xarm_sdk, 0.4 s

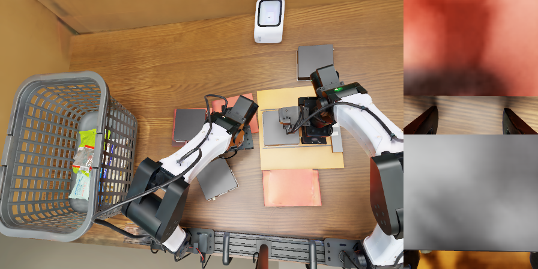R 349 -111 23, -1 30 -95, 100 4 0, 87. L 301 87 14, 7 1 -100, 16 -99 0, 50. Camera 145 -11 858, 21 24 -95, 4 -97 -24
right.set_servo_cartesian([349.2, -111.5, 23.0, -180.0, -17.4, 92.0])
right.set_gripper_position(722)
left.set_servo_cartesian([301.5, 87.2, 13.7, 180.0, -4.0, 9.3])
left.set_gripper_position(413)

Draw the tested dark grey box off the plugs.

right.set_servo_cartesian([351.1, -106.4, 25.2, -180.1, -18.7, 91.7])
right.set_gripper_position(713)
left.set_servo_cartesian([301.3, 87.2, 13.7, 180.1, -3.9, 9.4])
